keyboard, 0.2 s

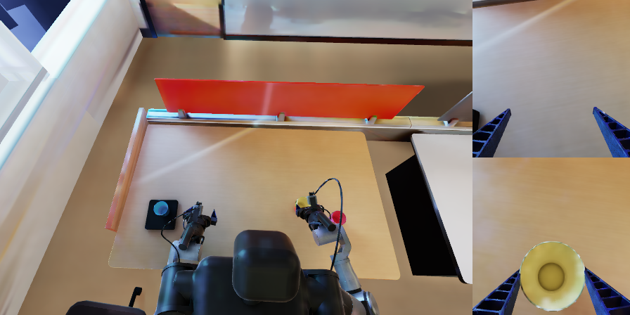R 366 1217 335, -12 69 71, 99 -1 17, 76. L -168 1189 302, 15 57 81, 98 2 -20, 103. Camera 1337, 0 89 45, 100 0 0

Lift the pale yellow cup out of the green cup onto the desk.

R> w1 x41
